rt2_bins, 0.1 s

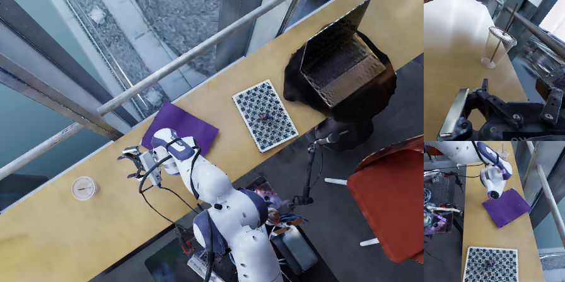R 696 198 93, 30 90 -30, 87 -14 46, 87. Camera 425 -52 1430, 12 -10 -99, -54 -84 1

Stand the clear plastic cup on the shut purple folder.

0 125 141 126 134 141 124 0
